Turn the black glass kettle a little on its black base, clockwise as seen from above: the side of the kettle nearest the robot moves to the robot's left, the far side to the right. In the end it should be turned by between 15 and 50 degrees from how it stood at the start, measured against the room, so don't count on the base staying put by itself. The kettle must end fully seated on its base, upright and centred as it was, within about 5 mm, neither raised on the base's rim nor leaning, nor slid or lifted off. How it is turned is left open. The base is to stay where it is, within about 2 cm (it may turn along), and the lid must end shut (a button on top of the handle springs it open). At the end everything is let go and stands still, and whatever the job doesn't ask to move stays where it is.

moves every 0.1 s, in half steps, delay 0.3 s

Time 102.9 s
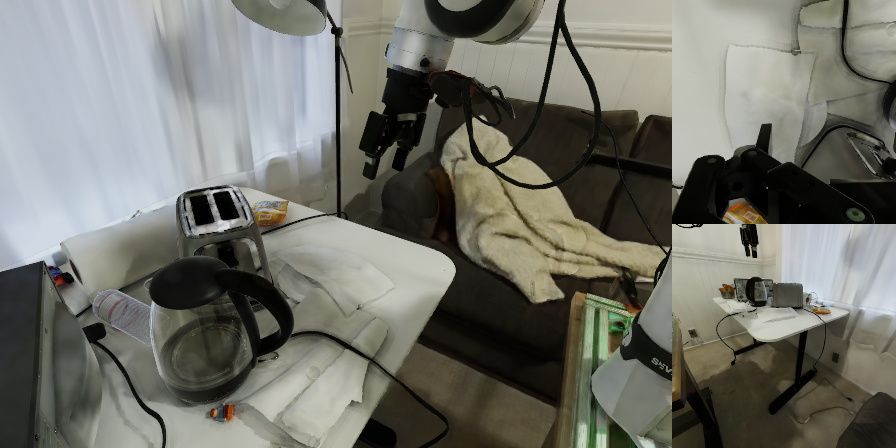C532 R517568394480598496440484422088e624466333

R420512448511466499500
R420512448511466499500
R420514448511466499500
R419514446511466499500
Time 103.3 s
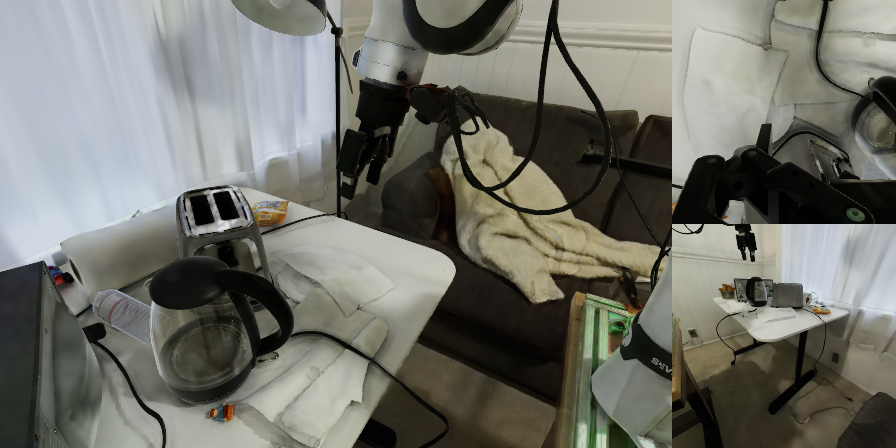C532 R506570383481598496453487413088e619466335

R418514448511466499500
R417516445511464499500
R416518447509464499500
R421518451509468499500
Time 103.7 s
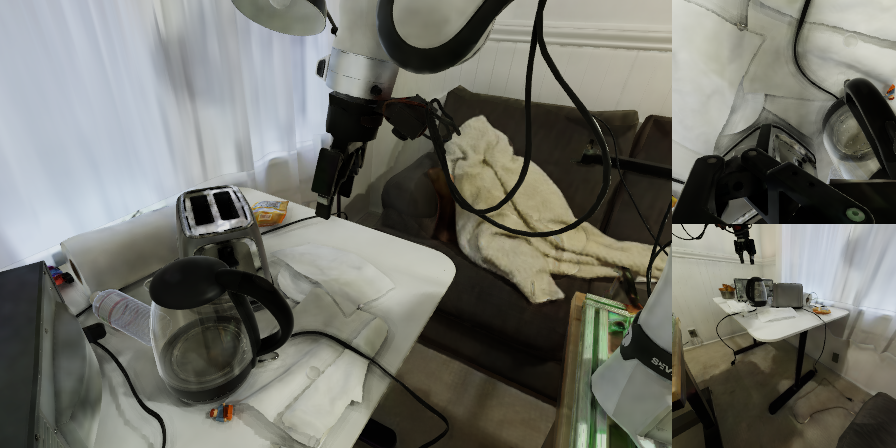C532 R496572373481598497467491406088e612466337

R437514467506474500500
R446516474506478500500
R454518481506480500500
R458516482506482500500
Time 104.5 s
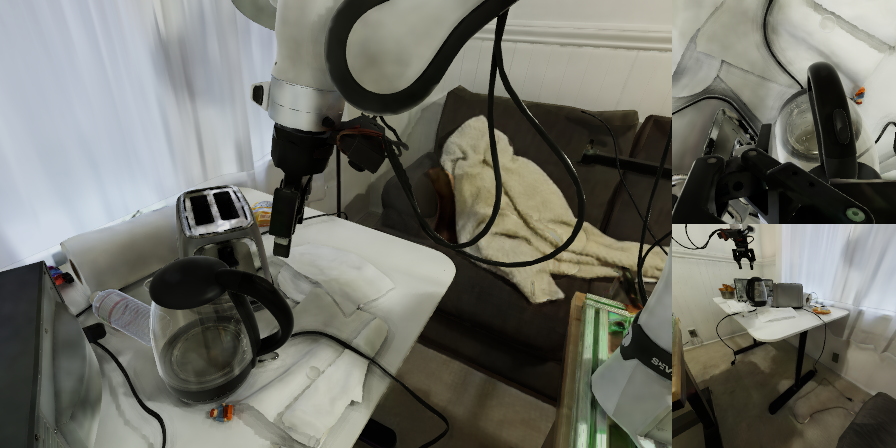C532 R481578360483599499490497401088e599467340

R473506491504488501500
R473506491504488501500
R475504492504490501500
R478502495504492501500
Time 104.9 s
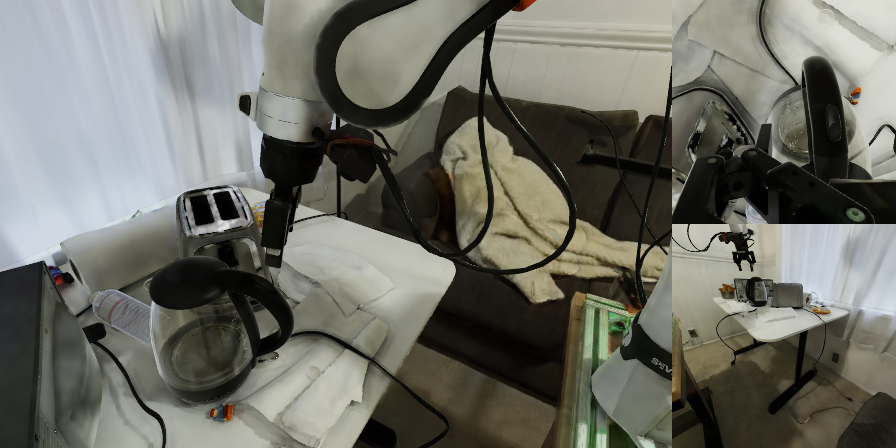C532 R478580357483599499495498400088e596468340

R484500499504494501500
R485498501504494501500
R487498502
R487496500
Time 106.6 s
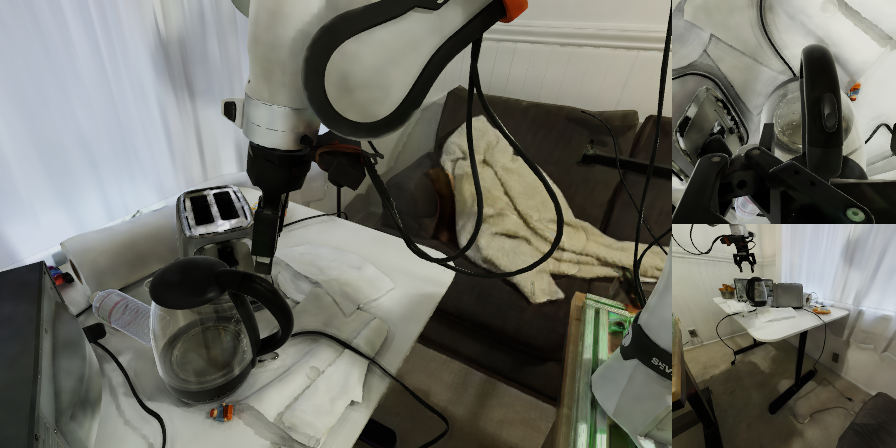C532 R474583356482598500501500400075e592469341

R501558496
R503548497
R505538497500498500500
R507528498
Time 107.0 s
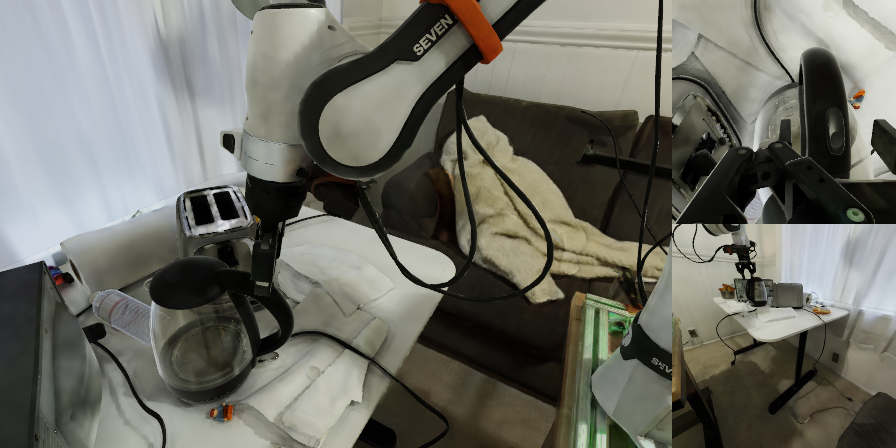C532 R473592355483598499502500400062e587471343

R507522498
R507520498
R506520500
R506520500
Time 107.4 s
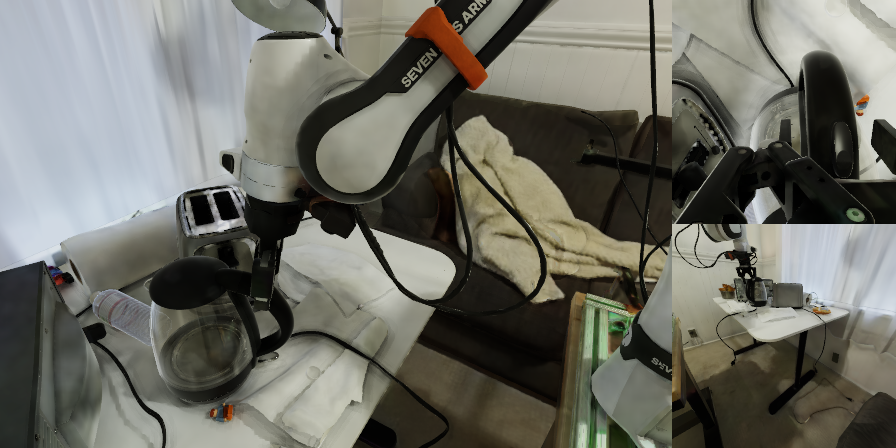C532 R472598355483598499503499400062e583473344

R506520500
R508514501
R508510501
R508504501
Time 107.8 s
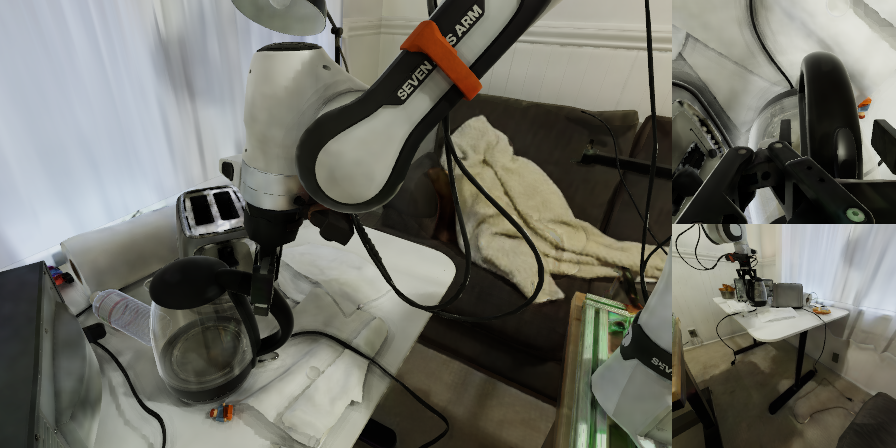C532 R472600355483598499503499400062e581473345

R508502501
R508502501
R510502501
R510502501
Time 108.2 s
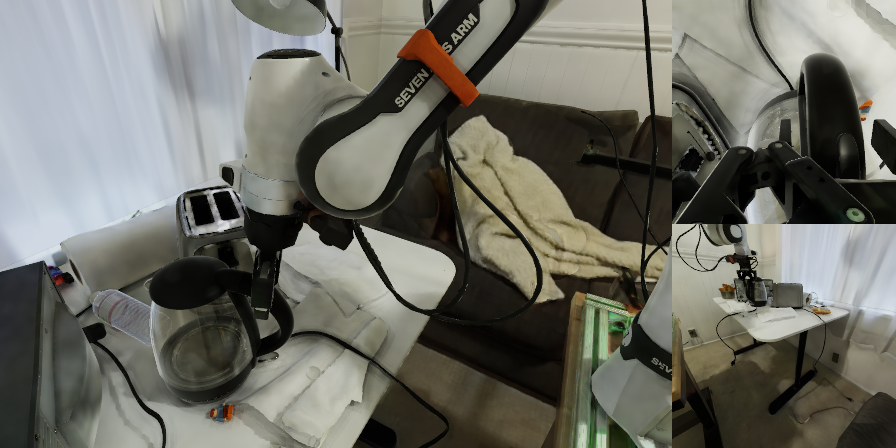C532 R471602355483598499504499400062e580474345

R508500501
R508500503
R506496502
R504496501
R504494501
R504494501
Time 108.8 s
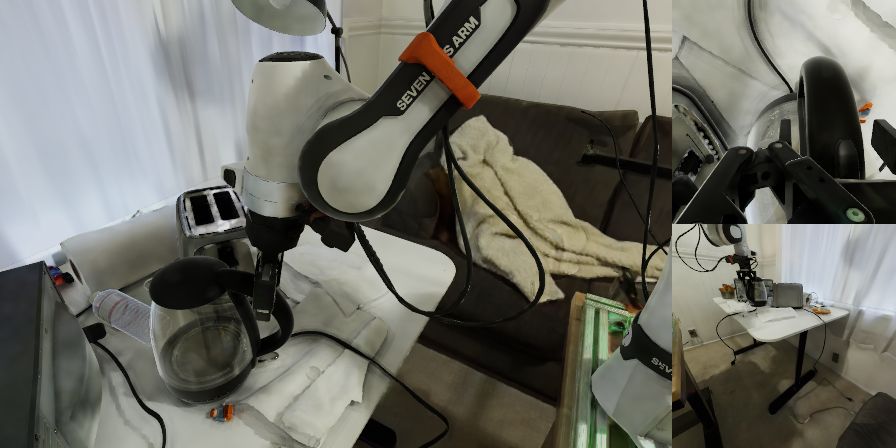C532 R472602355483598499504499400062e580474345

R504494501
R503496499
hold
hold
hold
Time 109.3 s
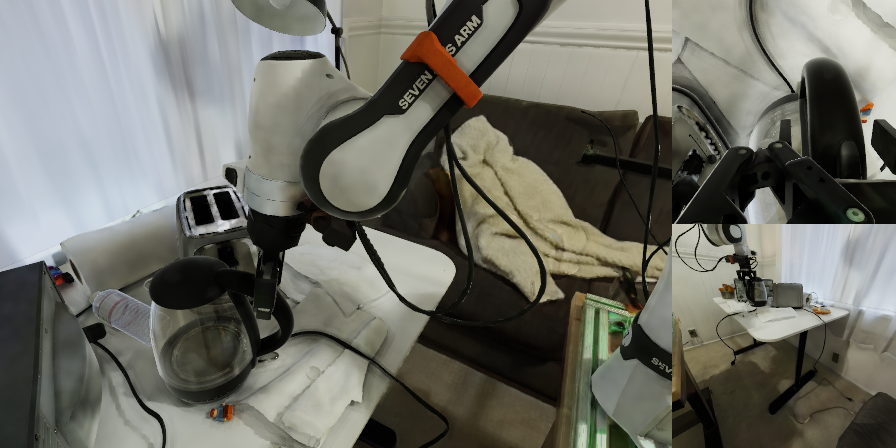C532 R472602355482598499503500400062e581474345

hold
hold
R499502502501500498460
R500502500501500498460
R500502500500500500460
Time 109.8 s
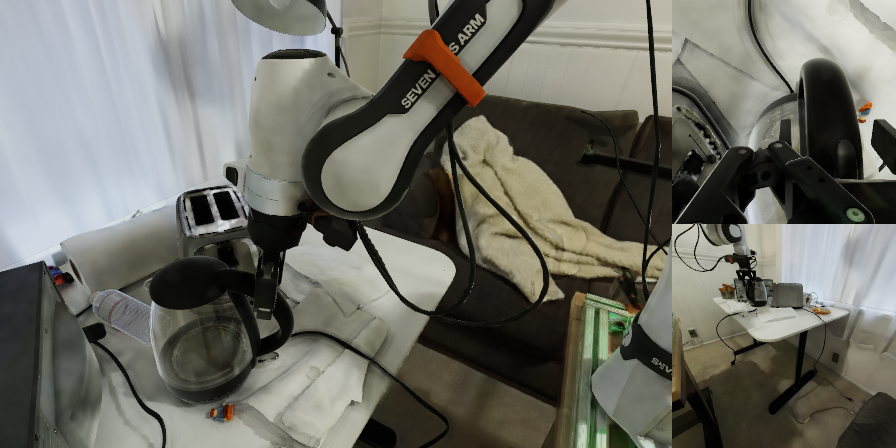C532 R473602355482598499503500400062e581473345

R500502500500500500460
R500502500500500500461
R500502500500500500464
R499502497500500500464
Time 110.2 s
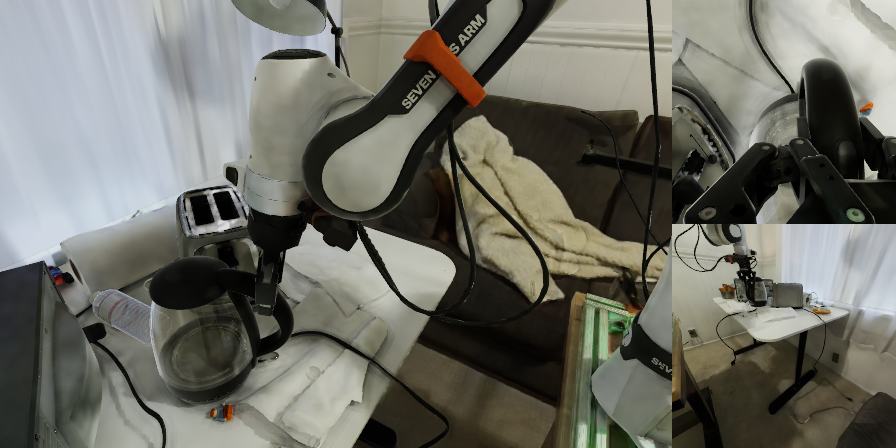C532 R473602355482598499503500400036e581473345

R499502497500502500464
R500502494500504500490
R499502491500508500490
R500504487500512500490
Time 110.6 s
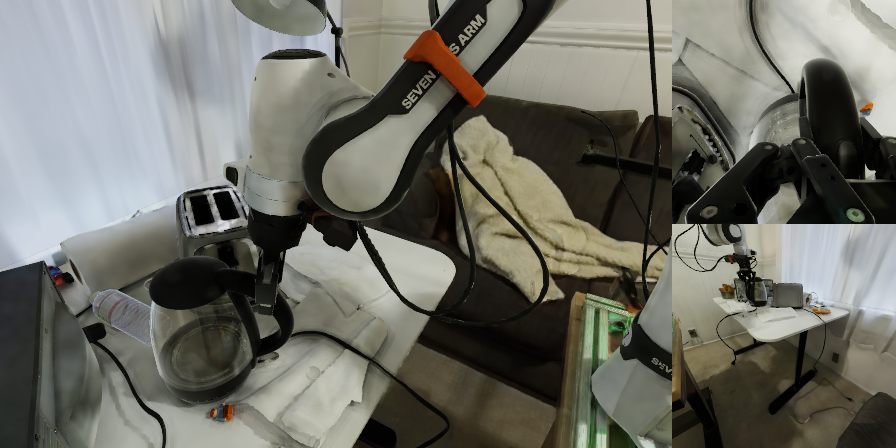C532 R473602355482598500503500400036e581473345

R499504485500516500490
R499504483500518500490
R498504480500520500490
R499504478500522500490
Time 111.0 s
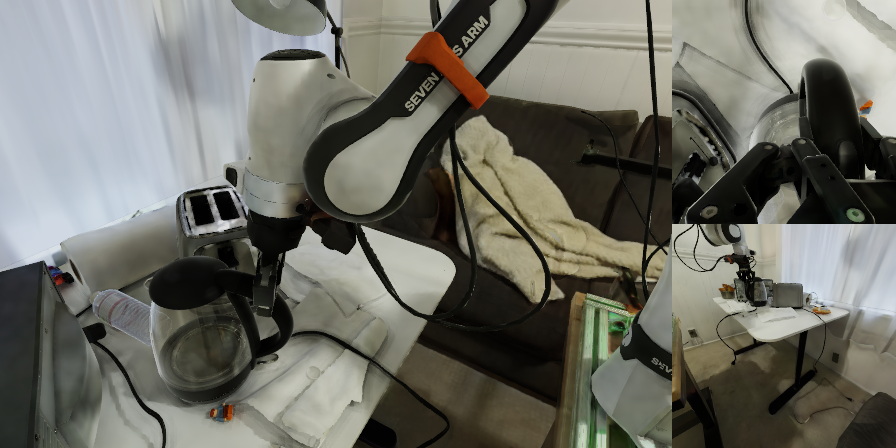C532 R473602354483598500499500400036e581473344

R497504476498524499490
R496504473498526499490
R496504473498526499490
R494504473498526499490
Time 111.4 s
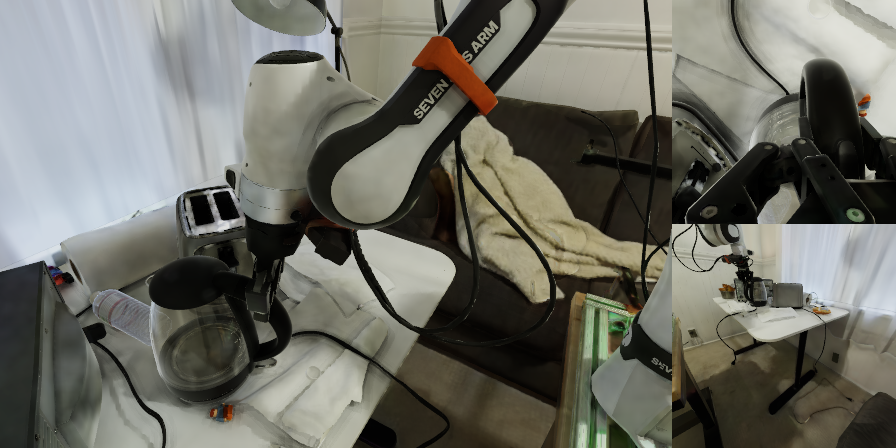C532 R472602351483598502488500401036e581473343

R494504473498526499490
R492504474499526497490
R492504474499524497490
R492504480499518497490
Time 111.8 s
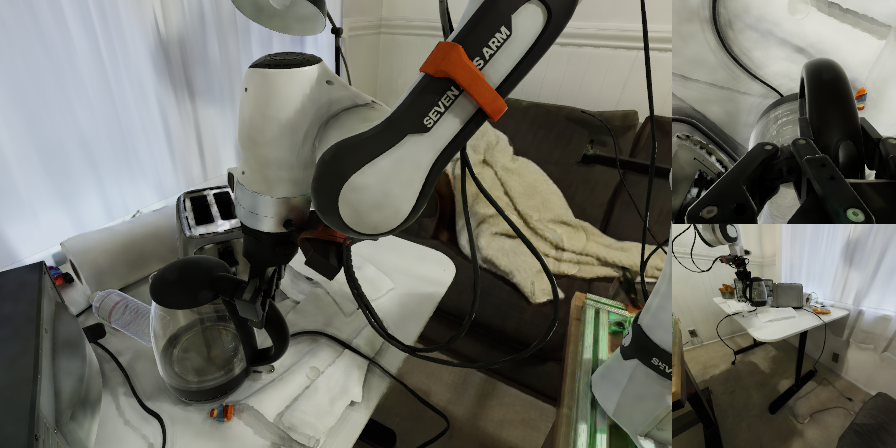C532 R472602348482598505474500403036e581473342

R489504484499516497490
R487504483499516497490
R487504483499516497490
R485504482499514497490
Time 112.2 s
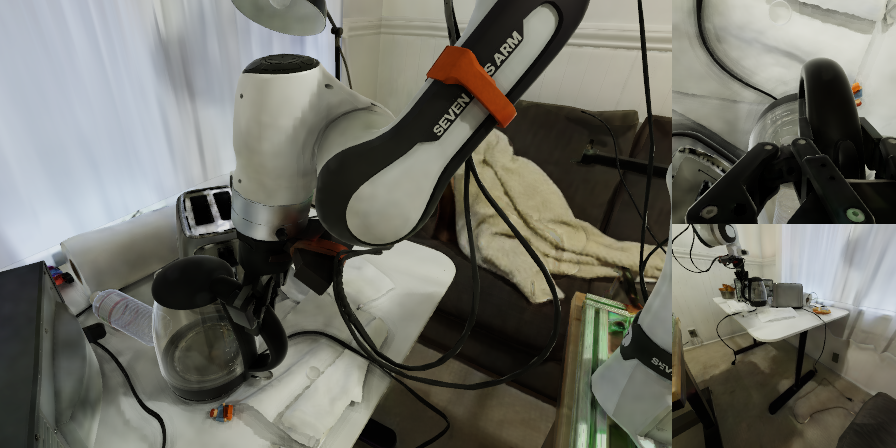C532 R472602345483598506464500407036e581473341

R486504485499510497490
R485504487499508497490
R486504491
R488504492
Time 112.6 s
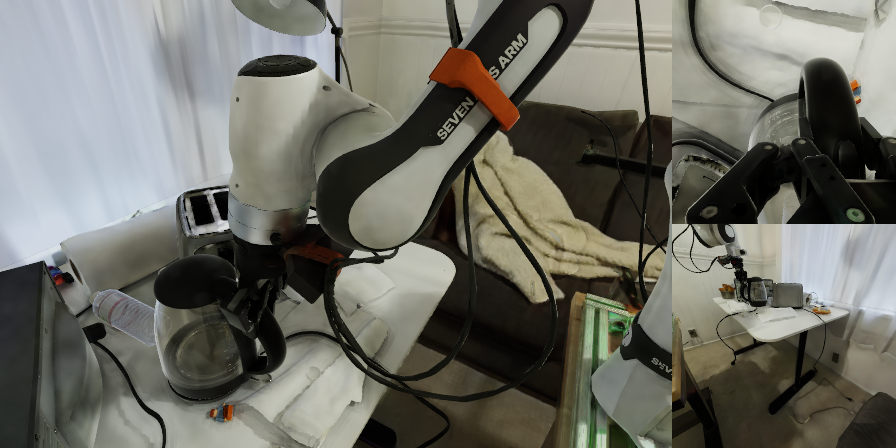C532 R471602344483598508458500409036e581473340

R487504494
R487504494
R487504494
R489504496
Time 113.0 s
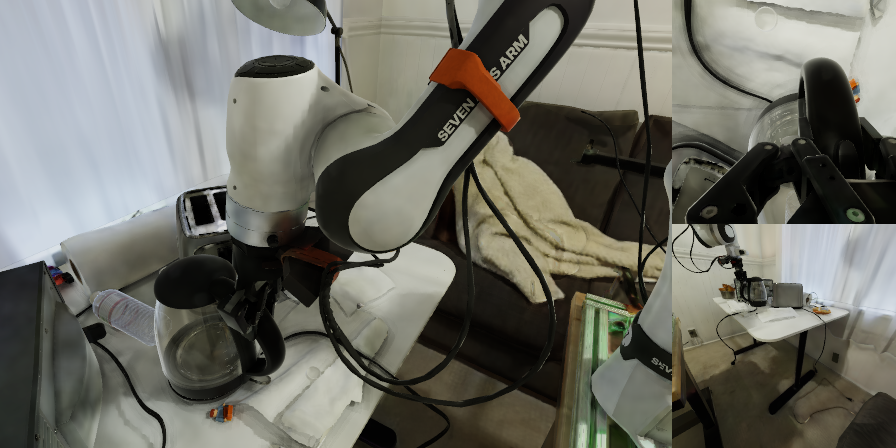C532 R471602343483598508456500410036e580474340

R490504499
R492504499
R496504501
hold
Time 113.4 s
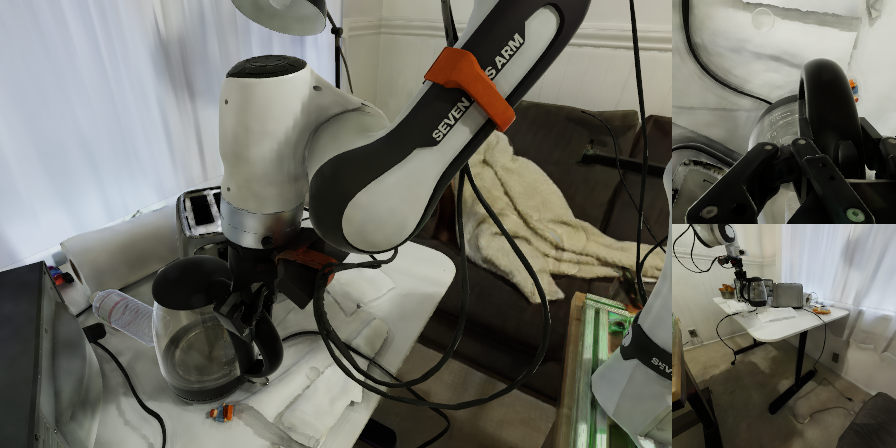C532 R470602342485599508455500411036e579474340

hold
hold
hold
R502504501500498500540
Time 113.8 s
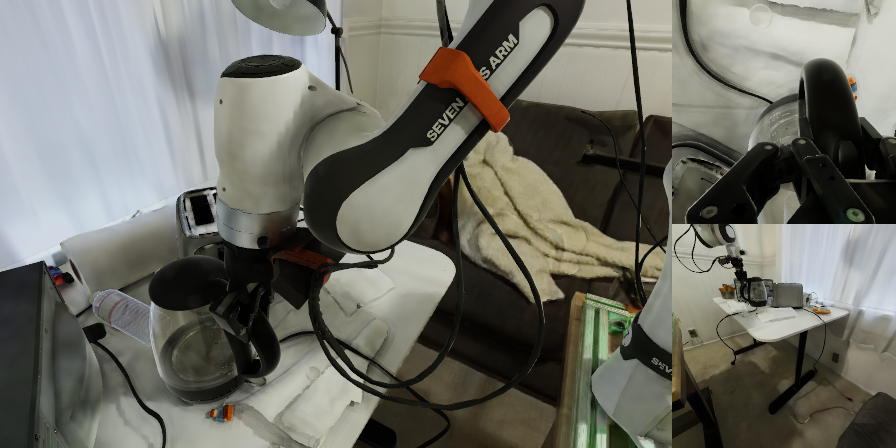C532 R470602342485598508455500411036e579474340

R502504501500498500540
R502504501500498500540
R502500501500498500540
R502494501499498502533
R501490503499498502524
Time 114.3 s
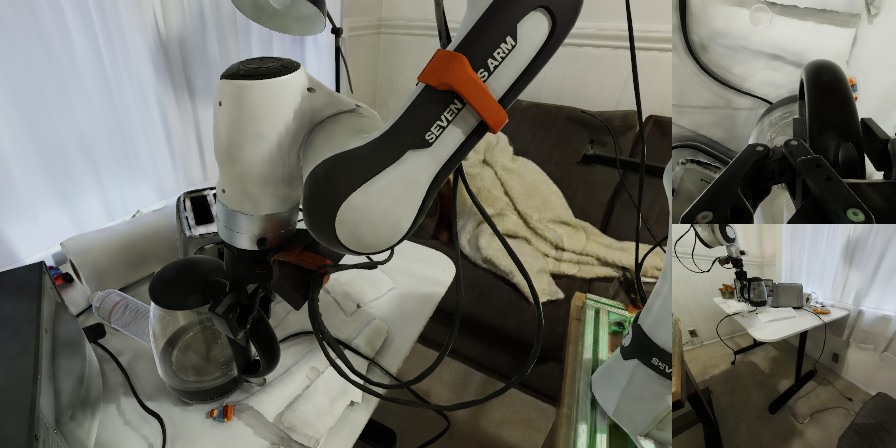C532 R470603342485599508455500411055e578475340

R502492501499498502515
R504492501499498502506
R504492501
R506494502
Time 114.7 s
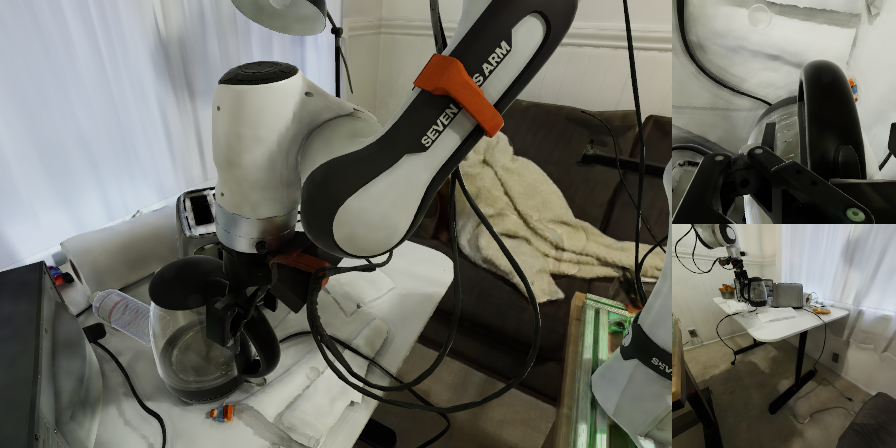C532 R469603342485599508455500411085e578475340

R508494503
R508496501
R509500499
R509502497
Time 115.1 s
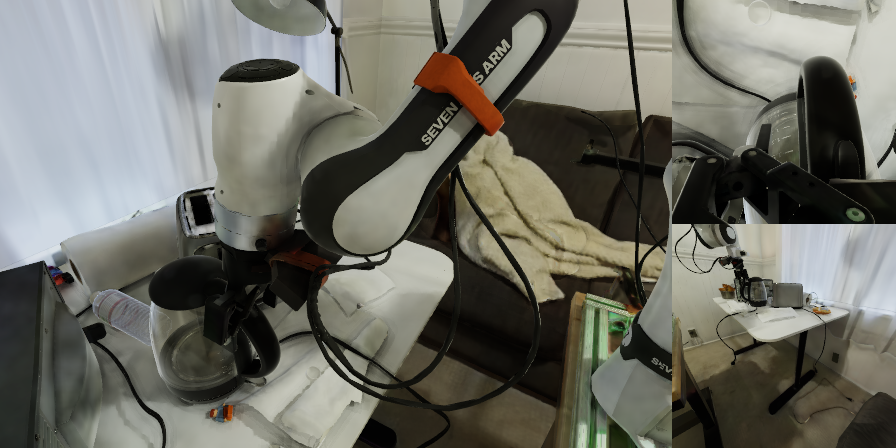C532 R469602343484598508456500410088e578475340

R508502496
R503498497
R501494498
R506458496
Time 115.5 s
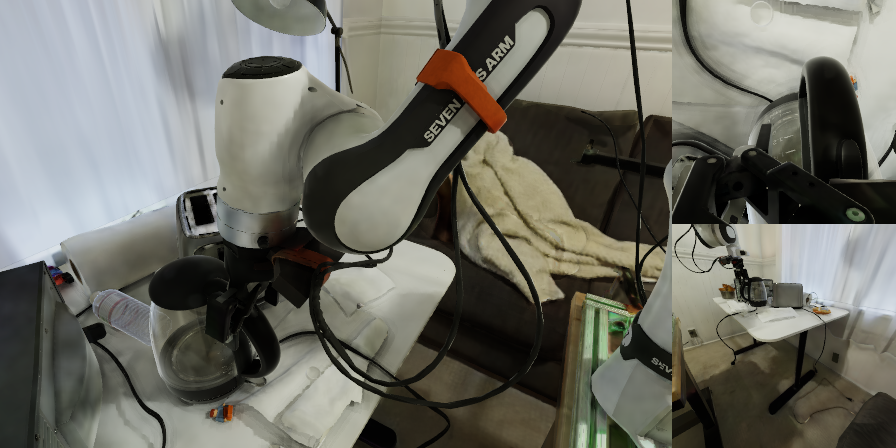C532 R470602343484599507456500410088e579474340

R513424494
R521386492
R528360492
R525390496
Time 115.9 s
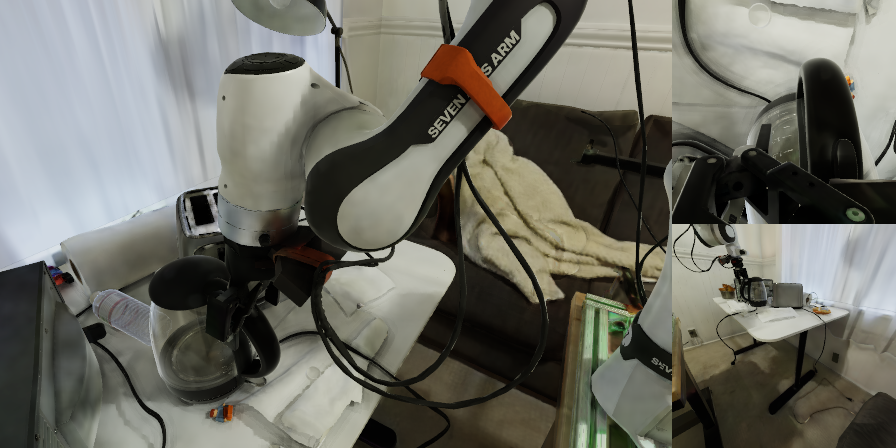C532 R469599342483598507456499410088e582473340

R518432497
R510476501
R506504502
R504512501
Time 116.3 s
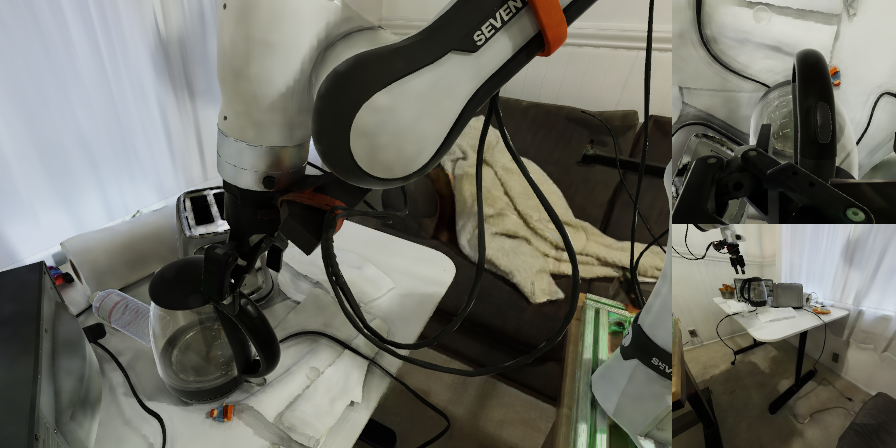C532 R472582341482598507456499410088e591469338

R499510502
R496506501
R493504502
R491500501
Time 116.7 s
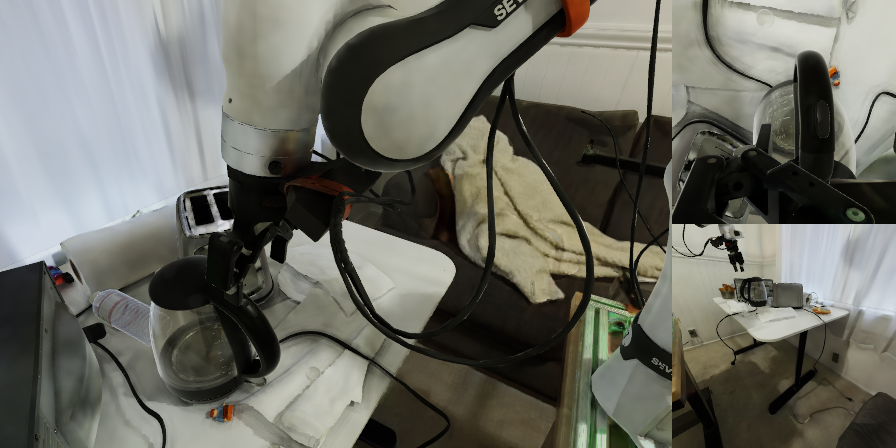C532 R474581341483598507456499410088e594469338

R491498501
R491496501
R494498500
R496498501
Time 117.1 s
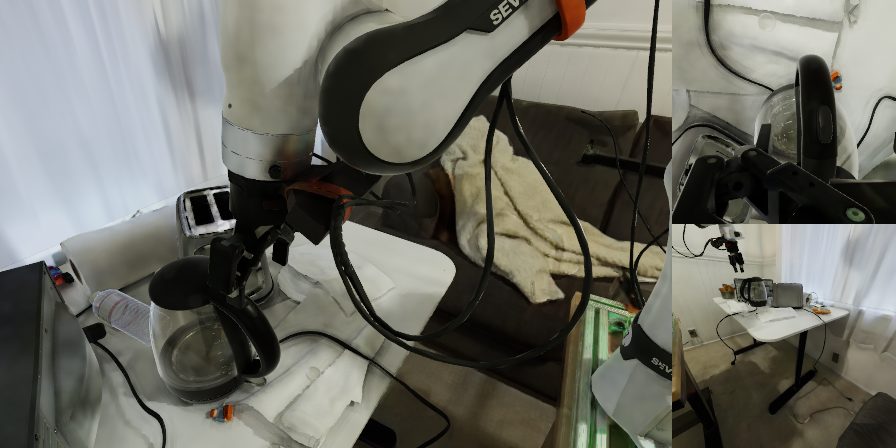C532 R474581341484598507456500410088e593469338

hold
hold
hold
hold
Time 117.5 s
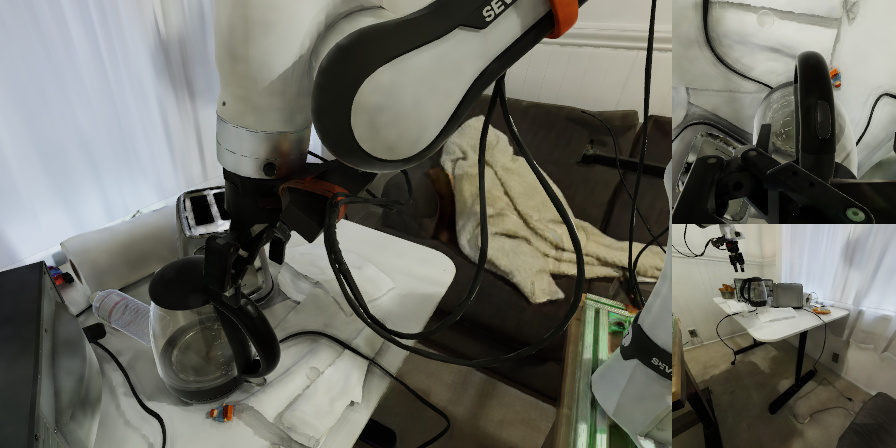C532 R473581341484599507456500410088e592469338

hold
hold
hold
hold
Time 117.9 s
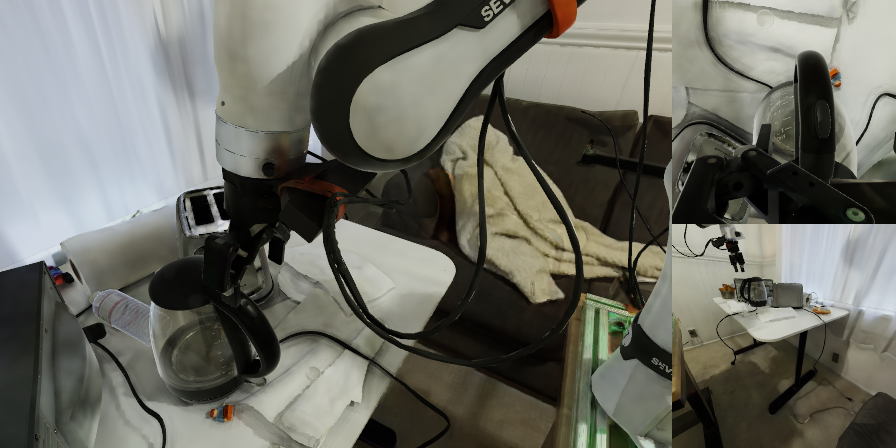C532 R473581341484599507456500410088e592469338

hold
hold
hold
hold
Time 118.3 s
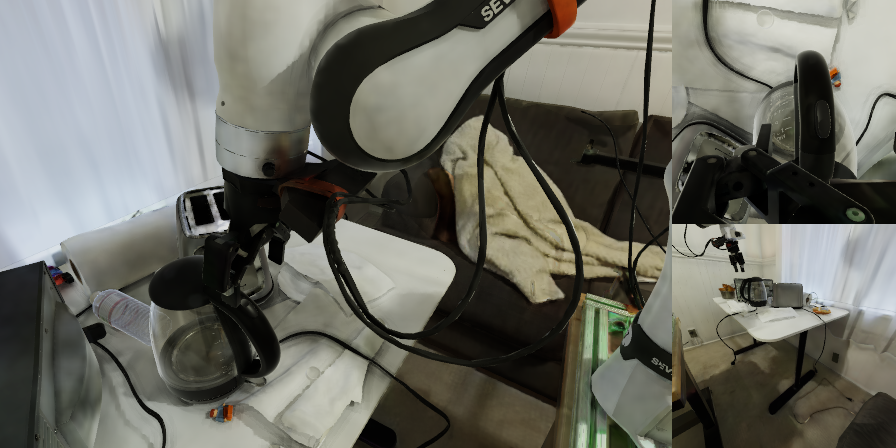C532 R473581341484599507456500410088e592469338

hold
hold
hold
hold
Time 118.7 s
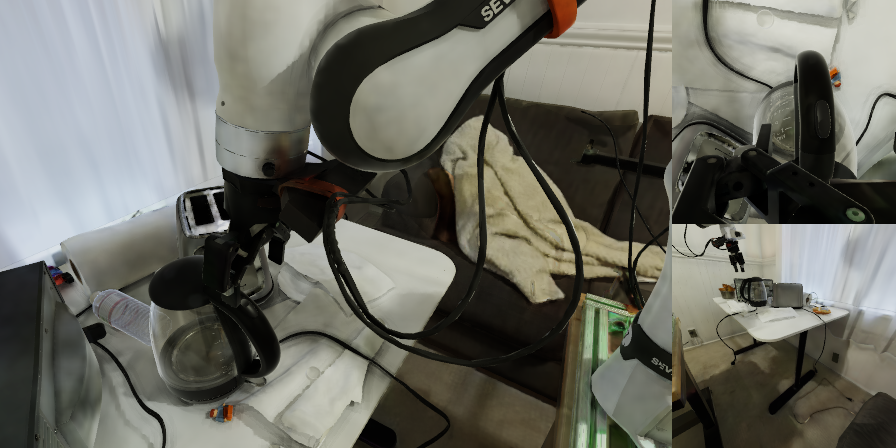C532 R473581341484599507456500410088e592469338

done
